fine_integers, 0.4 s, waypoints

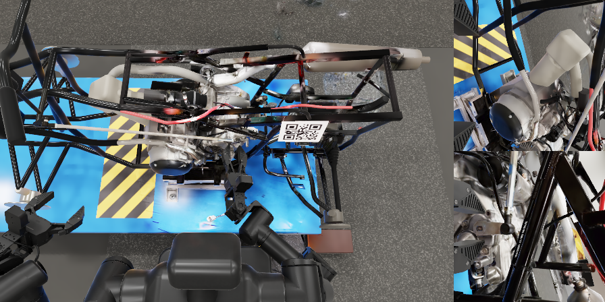R 492 -81 464, 98 6 -20, 0 -95 -31, 38. L 264 443 618, 74 -32 -59, -40 -92 -2, 108. Camera 70 -50 1626, 33 0 -94, 0 -100 0
49178,-8083,46447,-22427,2936,-18146,3833,26438,44345,61822,25969,-5550,13281,10780

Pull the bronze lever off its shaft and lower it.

51090,-8313,46454,-22425,2980,-18206,0,26438,44345,61822,25969,-5550,13281,10780
